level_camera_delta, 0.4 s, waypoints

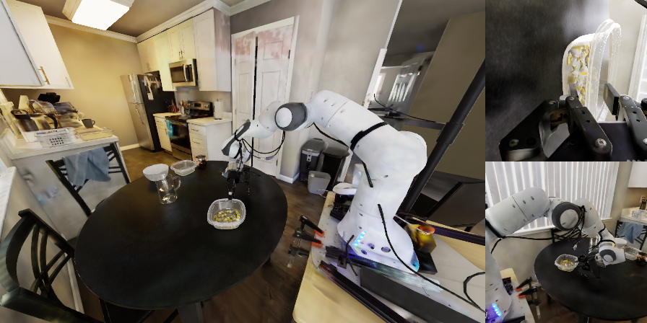R -63 519 651, -9 47 -88, -5 -88 -47, 38. Camera 573, 0 41 91, 100 -1 0

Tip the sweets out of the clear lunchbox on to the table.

R500500500500500500462
